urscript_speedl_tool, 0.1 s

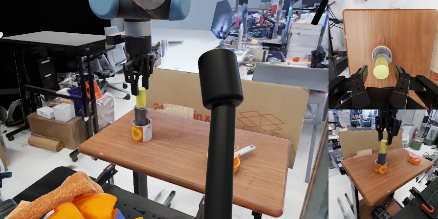R -73 270 754, 0 100 -1, 44 0 90, 52. Camera 446, 0 42 91, 100 0 0

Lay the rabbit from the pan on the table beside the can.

speedl(in_tool([-0.085, -0.012, -0.121, -0.03, 0.02, -0.43]), a=5)
rq_move(98)
